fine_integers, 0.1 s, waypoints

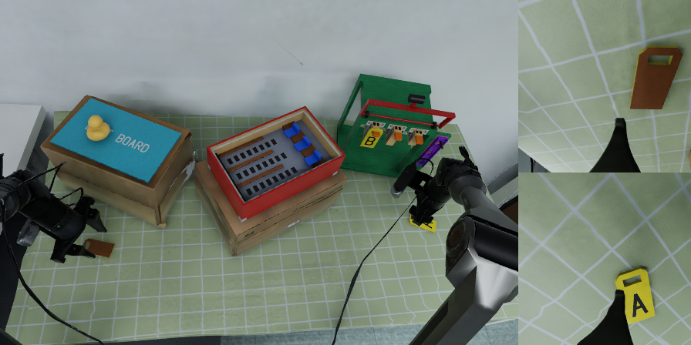R 393 -488 53, 10 -20 -98, 78 -59 20, 55. L 273 305 53, -9 -34 -94, 98 -19 -2, 55. Camera 5 2 849, 51 -7 -86, 1 -100 9
39258,-48802,5296,26179,12932,67,5533,27349,30492,5326,22312,18555,-4238,5499

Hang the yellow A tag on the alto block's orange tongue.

38066,-50209,5296,25594,15590,-1513,5468,27402,30584,5326,22332,18547,-4120,5476
